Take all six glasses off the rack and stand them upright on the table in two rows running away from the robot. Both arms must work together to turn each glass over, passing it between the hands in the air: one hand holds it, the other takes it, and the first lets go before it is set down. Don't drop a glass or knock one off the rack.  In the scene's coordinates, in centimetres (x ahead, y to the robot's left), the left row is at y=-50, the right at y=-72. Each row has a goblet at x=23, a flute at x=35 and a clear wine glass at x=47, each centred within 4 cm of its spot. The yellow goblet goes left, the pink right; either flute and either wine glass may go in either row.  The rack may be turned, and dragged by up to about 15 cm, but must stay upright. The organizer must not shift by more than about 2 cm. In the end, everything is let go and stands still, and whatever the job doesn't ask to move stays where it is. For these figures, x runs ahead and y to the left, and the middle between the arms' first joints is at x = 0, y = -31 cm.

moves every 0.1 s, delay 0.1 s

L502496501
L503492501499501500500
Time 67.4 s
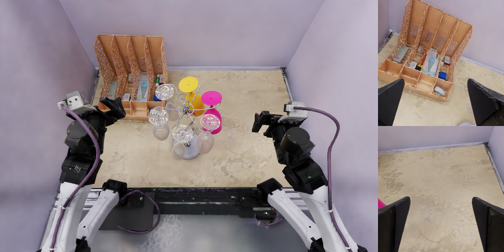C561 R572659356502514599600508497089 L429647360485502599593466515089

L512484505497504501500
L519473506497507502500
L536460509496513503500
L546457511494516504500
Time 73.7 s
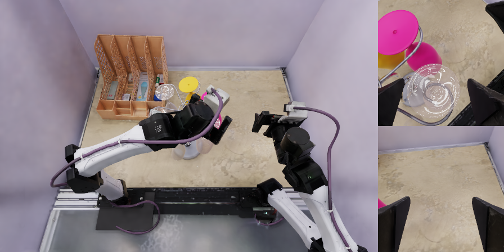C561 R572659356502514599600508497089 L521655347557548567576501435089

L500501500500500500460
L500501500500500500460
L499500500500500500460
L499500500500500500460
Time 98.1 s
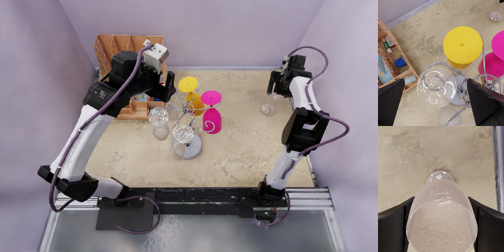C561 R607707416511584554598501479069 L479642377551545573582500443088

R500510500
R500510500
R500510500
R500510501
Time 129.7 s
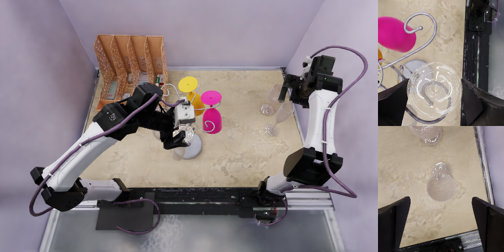C561 R606676382515584553596501471088 L499657334583556508508502400070

L500500499500501500460
L500500499500500500460
L500493499
L500487499
L499479498499500501490
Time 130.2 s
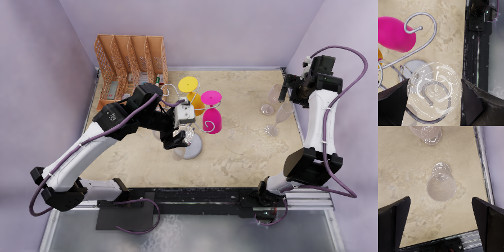C561 R606676382515583553596501471088 L499657333582556508508502400070

L499473498
L498475496
L496482493498500503490
L494489491497500504490
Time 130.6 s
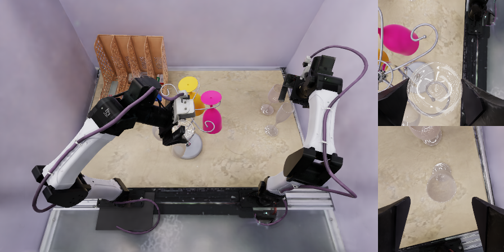C561 R606676382515583553596501471088 L499649333583555508508503400070

L493492492497500504490
L494497495498499503490
L493499496498499503490
L493499497
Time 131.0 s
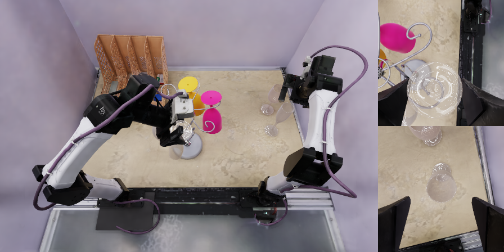C561 R606676382515583553596501471088 L498647331582557507507501400070

L493498498
L493496500
L494495500
L495495500
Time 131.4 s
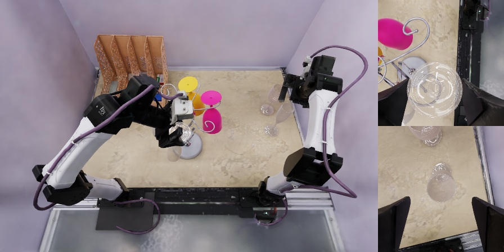C561 R606676382515583553596501471088 L497648330581559505507499400070

L496494500
L496494500
L496494500
L496494500
L496494500
L497494500
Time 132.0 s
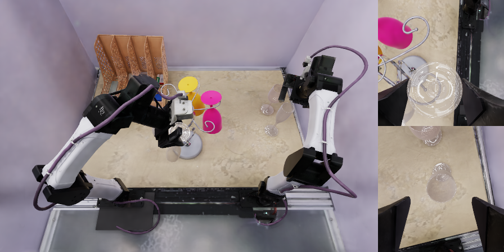C561 R606676382515583553596501471088 L496647330581559506508500400070

L499496500
L500498500
hold
hold
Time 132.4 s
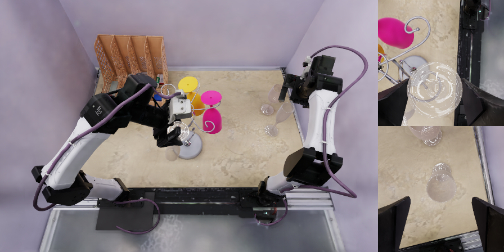C561 R606676382515583553596501471088 L496647330581558506508500400070

hold
R501496500500500501500 L498500501
R502493500501500502500 L495500502
R498486500504501508500 L493500505
R493482500506502514500 L492500506
R481479500510503524500 L494501507
R471477501514505532500 L496501507
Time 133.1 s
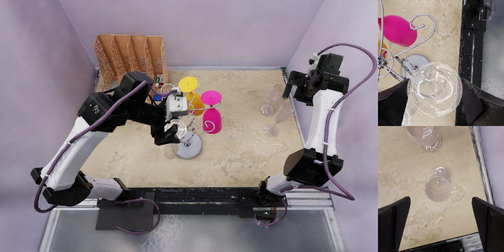C561 R608671383513580559595508469088 L493646333581558508509501400070

R462473502518506540500 L500502509
R455464502522506544500 L503503511
R452456502524505547500 L506505514
R452453503524503548500 L509506516
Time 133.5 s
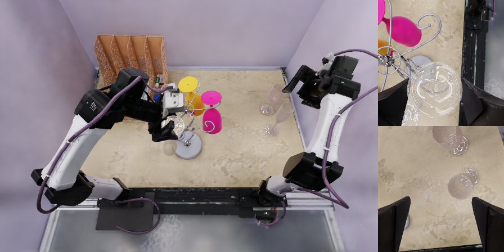C561 R601663383493569572583545465088 L492645336582557508509502400070

R454451503523501549500 L512506516
R457451502522499549500 L514505517
R459449496520496549500 L517504515
R461446492519493547500 L519504513
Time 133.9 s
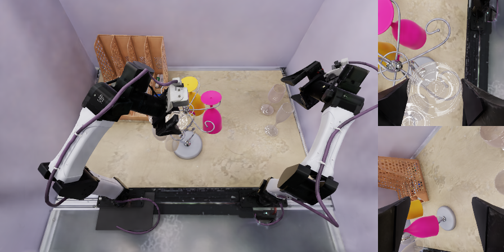C561 R592652383475548584558577473088 L495645340582557508508502400070

R464446486517490544500 L522504507
R466449481515487541500 L525504501
R471457479512486535500 L527503495
R475464479509485530500 L529502493
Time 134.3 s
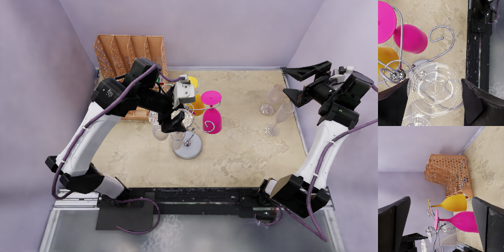C561 R585639380459521589524596489088 L499646341581558505506500400070

R480473482506487522500 L527502491500497500490
R484481485503488517500 L525502490500496500490
R488489488501491512500 L520504487500496500490
R490494490500493509500 L515505487500495500490
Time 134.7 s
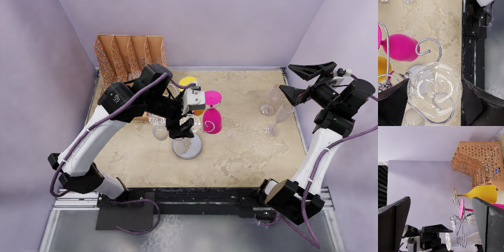C561 R580630376448503586504600499088 L506645335581558504504501400070

R493499493499495507500 L509506486500495500490
R494501494499496505500 L504503486500495500490
R496504496498496504500 L502501489501495499490
R497506497497497504500 L502502491501496499490
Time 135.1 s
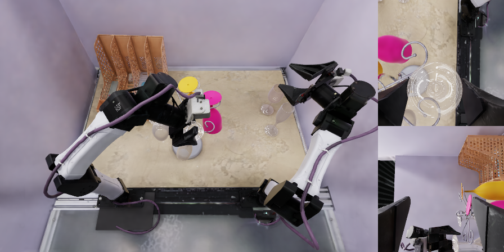C561 R579628374446500584501600500088 L507646330581559504505500400070

R497507498497497503500 L504505497500496500490
R498507498497498503500 L505505500500496500490
R498506498498498503500 L507505503500497500490
R498504499 L507505503
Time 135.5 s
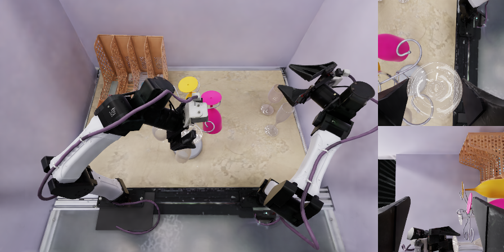C561 R579629374445501583499600498088 L506645328581558506506501400070

R499502499 L507505502
L507505502
L506504502
L504501502
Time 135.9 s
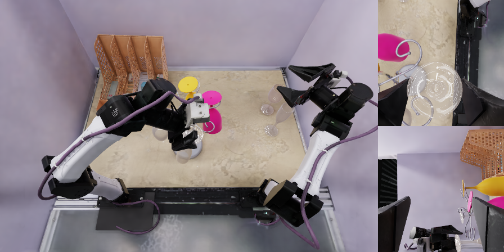C561 R578630374444500583498600498088 L507647328581559506507501400070

L502499502
hold
hold
hold
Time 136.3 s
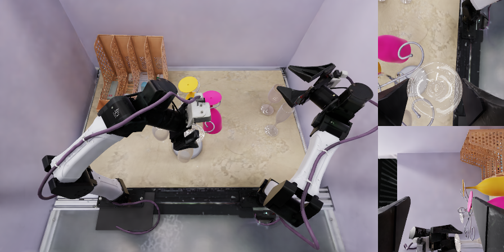C561 R578630374444500583498600498088 L508646328581558508508501400070

hold
L500501495
L501501490499499500490
L503499483498495498490
L504496479497490495490
L505489485493481490490
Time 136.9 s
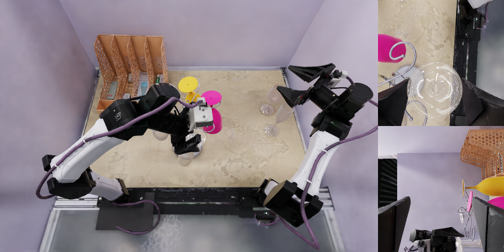C561 R578630374444500583498600498088 L509648323581559507509499400070

L506484494490473485490
L508480509486466480490
L511478518482463476490
L512475526479462473490
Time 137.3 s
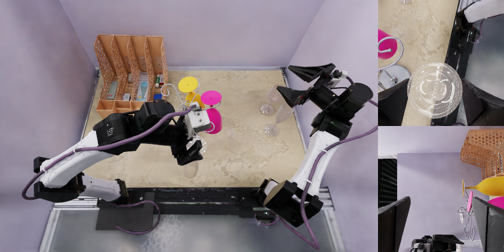C561 R578630374444500583498600498088 L510646319584551518528489405070

L512472531478462470490
L510469537477463468490
L507468541477464466490
L503465547477465464490
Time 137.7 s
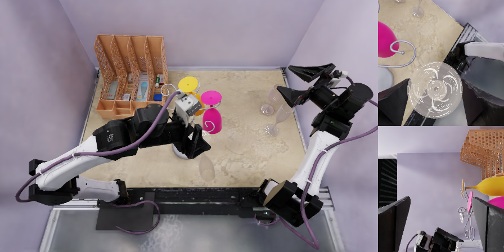C561 R578630374444500583498600498088 L513642326584536540553458426070

L499464553477465463490
R500498500 L494463558477466462490
R500495500 L490463560478467461490
R497490499499498500500 L484464563480469461490
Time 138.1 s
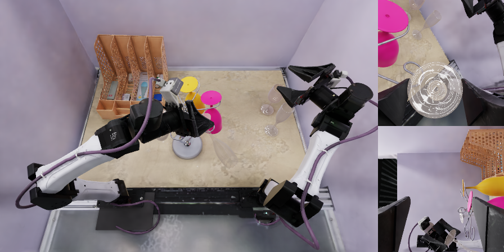C561 R578630374444500583498600498088 L512637339578524558556432453070

R494485497499496500500 L480465565481470461490
R485484493500491499500 L474465568484472461490
R476485488501486499500 L470467570485473461490
R464490485501480499500 L469474566487476465490
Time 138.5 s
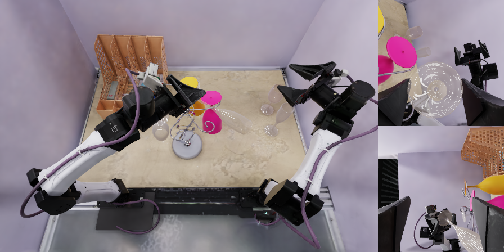C561 R577628373441501581497600497088 L504628360561510578535407485070

R455493483501476499500 L470480562489479469490
R450490486501477499500 L475485548492484476490
R451486488502479499500 L479487539495488481490
R459483493502485499500 L484489528497492486490
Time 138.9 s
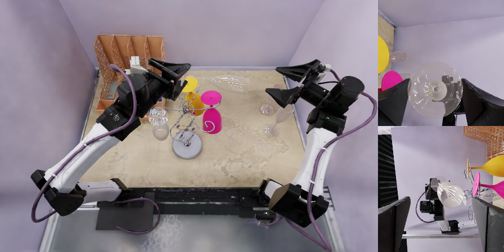C561 R565628370426501568498600496088 L496625374548506587515401499070

R467480496502490499500 L487490522499494489490
R476481499501494499500 L491492516500496492490
R482483501 L494493512500497494490
R487486503 L496496510500498496490
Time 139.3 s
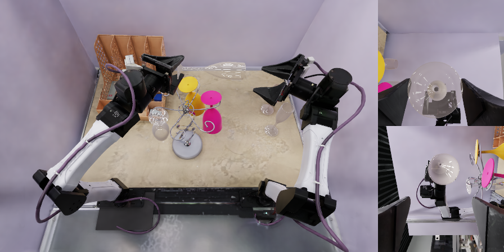C561 R553624367417501556499600497088 L492623379543503590504400502070

R491488504 L497498509
R493489503501501500500 L498498509
R494489503 L498498509
R495490503 L498498508
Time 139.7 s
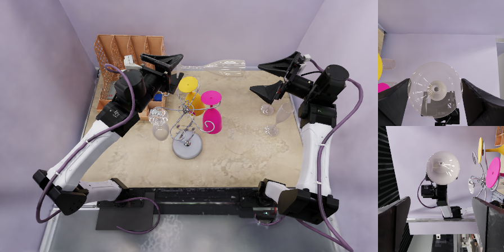C561 R551623368417501555498600496088 L492623380543503590503400502070

R496490503 L498498507
R497490502 L499496503
R498489502 L500494500
R498489501 L500494499
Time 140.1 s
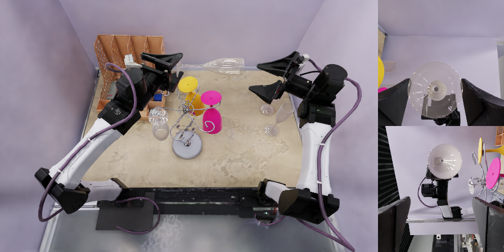C561 R550623368417501556498600496088 L492623382542504591503400503070

R498491500 L500495499
R499495500 L500496499
L499496499
L499496499
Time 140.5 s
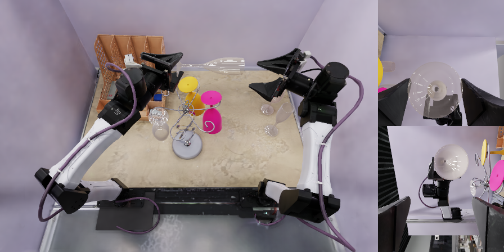C561 R550620368417500556499600498088 L492623382542503591503400502070

L499497499
L499497499
L500499500
hold
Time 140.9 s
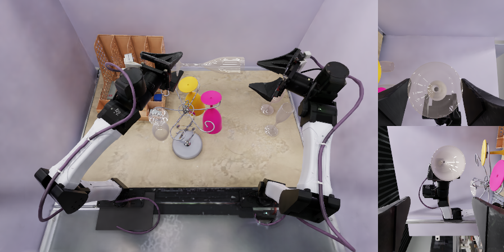C561 R550620368417500556499600497088 L492622382542502591502400502070

hold
hold
R497501500
R494501500
R487503501 L500502500
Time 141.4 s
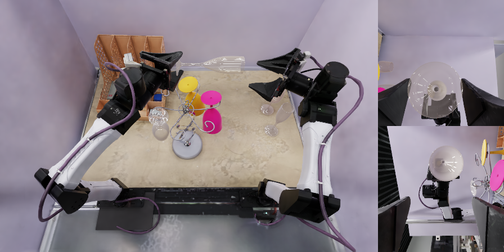C561 R550620368417500556499600497088 L492622382542502591502400501070

R482505502
R474507507
R469508512500502501500
R470509520500503501500
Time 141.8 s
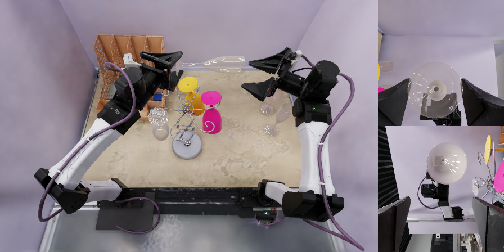C561 R541620368415500553498600497088 L492622382542502591502400501070

R476509526500505501500
R483510530500506501500
R492507524501506500500
R495501518503504500500
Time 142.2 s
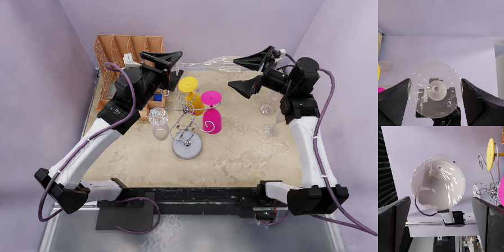C561 R533623373416502554498600494088 L492622382542502591502400501070

R497497515504503500500
R496495513505502500500
R496494512505501500500
R497493510506501500500
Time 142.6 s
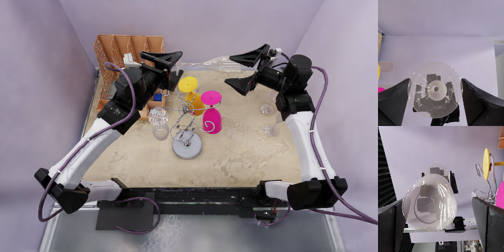C561 R531625379417503556498600491088 L492622382542502591502400501070

R498491509506501500500
R498492507506501500500
R499492505506500500500
R499492504506500500500
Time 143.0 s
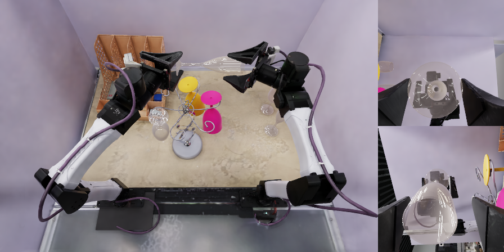C561 R531625381417503556498600492088 L492622382542502591502400501070

R500492503506500500500
R500492503506500500500
R500493501506500500460
R500493501506500500460
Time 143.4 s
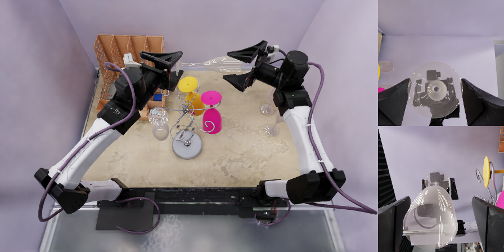C561 R531625382417503556498600492083 L492622382542502591502400501070

R500493500506500500460
R500495499505500500460 L500497500
R500495499505500500460 L500497500
R500495499505500500460 L500497500
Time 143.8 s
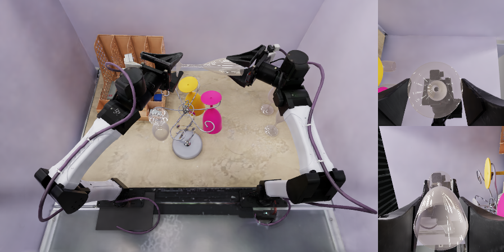C561 R531624382418502557498600493051 L492623381542504591503400502070

R500495499505500500490 L500497500
R500496499504500500490 L500498500
R500497499504500500490
R500498499503499500490
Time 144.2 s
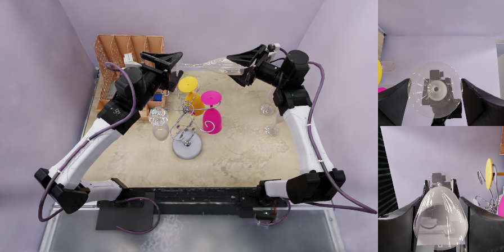C561 R531624382418501557497600495051 L492622381542502591503400501070

hold
hold
hold
L500502500
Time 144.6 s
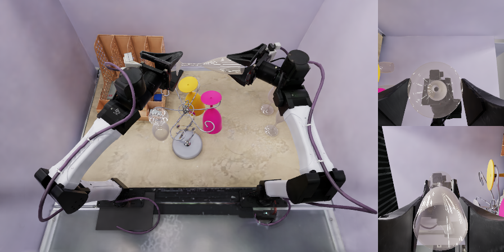C561 R531623382418500557497600496051 L492622382542502591503400500070

L500502500
L500502500
L500502500
L500502500
L500502500
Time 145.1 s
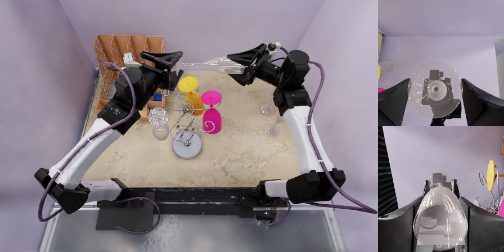C561 R531623383418500557497600496051 L492622382542501591503400500070

hold
hold
hold
hold
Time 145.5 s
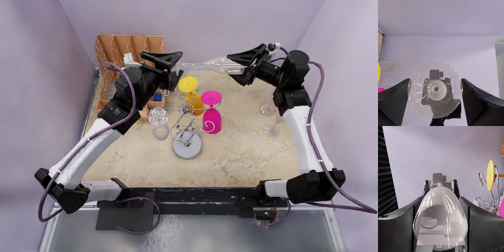C561 R531623383418500557497600496051 L492622382542502591503400501070

hold
hold
hold
L500500500500500501520
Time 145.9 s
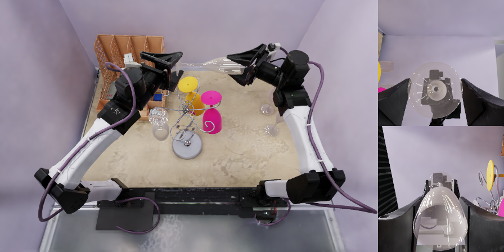C561 R531623383418500557497600496051 L492622382542502591502400502070

L500500500500500501520
L500500500501500501519
R500502501496501501490 L500501500503500505500
R501503503494502501490 L500501500503500506500
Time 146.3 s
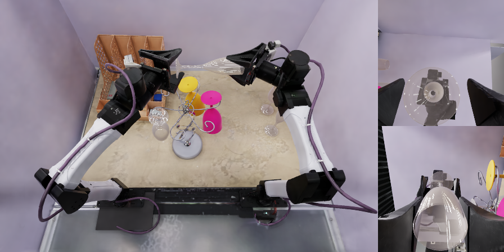C561 R530623382416498555499600502051 L492622382542503591497400504089

R501503503494503501490 L500501500503500506500
R502503503494503501490 L500501500503500506500
R506502503495502502490 L495501500503500505500
R511501504496502501490 L490500501502500504500
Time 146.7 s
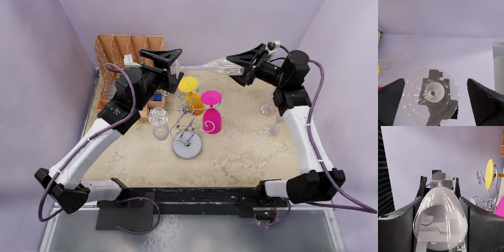C561 R530623382416499555499600500051 L492622382542503591500400503089

R522500505498502501490 L486501502502503508500
R533501506 L484503501503506513500
R547504510501503498490 L490506499504512522500
R555507513502503495490 L498506497506517529500
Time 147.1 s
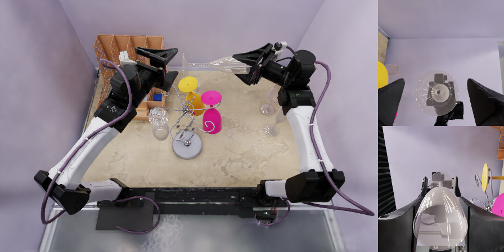C561 R538624384419500559499600499051 L487624384542505591508400501089

R554517521505506488490 L505506494508522534500
R550525527508509481490 L511516496509526539500
R537530527510509474490 L511527496509528541500
R528534525511509469490 L510531494510531541500
